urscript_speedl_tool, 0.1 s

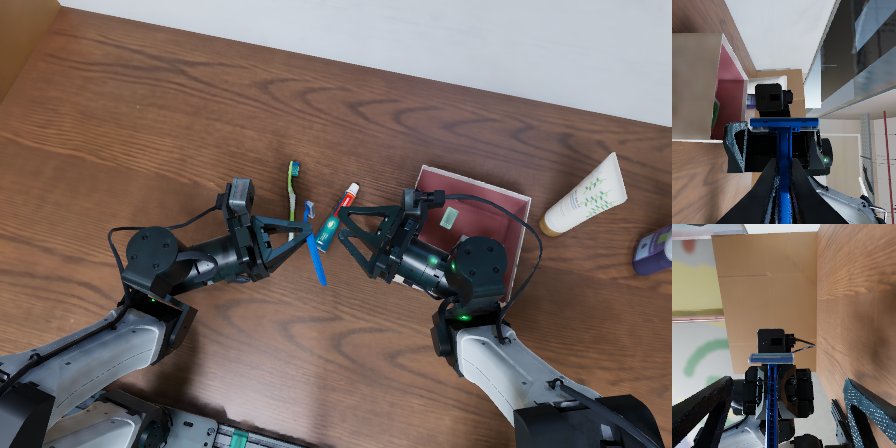R 13 568 200, -88 3 47, 0 100 -6, 75. L -45 554 187, 95 1 33, 0 -100 2, 9. Camera 760, 0 94 34, 100 0 0

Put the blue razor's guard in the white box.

speedl(in_tool([0.001, 0.003, 0.004, 0.01, -0.03, 0.00]), a=5) # right
rq_move(49) # right
speedl(in_tool([0.000, 0.000, 0.000, 0.00, 0.00, 0.00]), a=5) # left
rq_move(248) # left
